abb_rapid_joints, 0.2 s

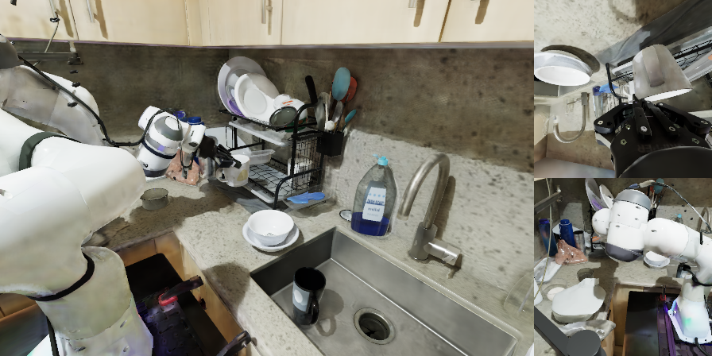R joints -62 -63 105 -131 7 162 91, 531 322 187, 75 -36 -55, 52 84 16, 8. Camera -6 -405 554, 62 66 -42, 73 -68 3
MoveAbsJ [-61.5,-63.1,105.4,-130.8,7.5,162.4,91.1], vmax, fine, tool0;
g_MoveTo 7.7;

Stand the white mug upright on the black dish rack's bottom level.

MoveAbsJ [-62.0,-62.2,104.9,-130.6,8.1,162.8,90.1], vmax, fine, tool0;
g_MoveTo 0.4;
